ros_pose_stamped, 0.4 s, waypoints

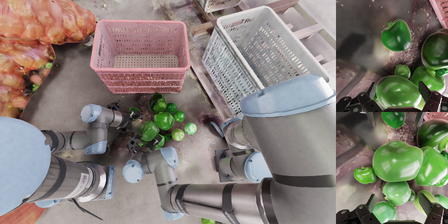R 152 34 103, 40 -21 -89, 55 -73 42, 87. L 269 124 104, 5 -45 -89, 56 -73 40, 88. Camera 70 4 905, 31 -8 -95, -8 -99 6
right_pose: {position: {x: 0.1521, y: 0.0340, z: 0.1034}, orientation: {x: 0.915, y: 0.328, z: 0.158, w: 0.172}}
right_gripper: {position: 0.0872}
left_pose: {position: {x: 0.2695, y: 0.1241, z: 0.1038}, orientation: {x: 0.928, y: 0.290, z: -0.047, w: 0.230}}
left_gripper: {position: 0.0876}

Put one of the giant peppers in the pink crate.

right_pose: {position: {x: 0.1681, y: 0.0249, z: 0.0683}, orientation: {x: 0.915, y: 0.329, z: 0.158, w: 0.173}}
left_pose: {position: {x: 0.2708, y: 0.1063, z: 0.0693}, orientation: {x: 0.928, y: 0.290, z: -0.047, w: 0.231}}
